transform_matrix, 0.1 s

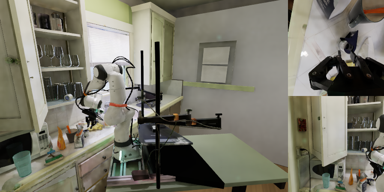R 336 -349 92, 30 6 -95, 87 -42 25, 35. Camera -94 1001 715, -7 -97 -23, -100 8 0
matrix: 0.384 0.872 0.303 0.336 0.906 -0.419 0.060 -0.349 0.179 0.252 -0.951 0.092; gripper: 0.035

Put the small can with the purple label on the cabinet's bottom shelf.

matrix: 0.383 0.864 0.326 0.356 0.906 -0.420 0.049 -0.346 0.179 0.277 -0.944 0.098
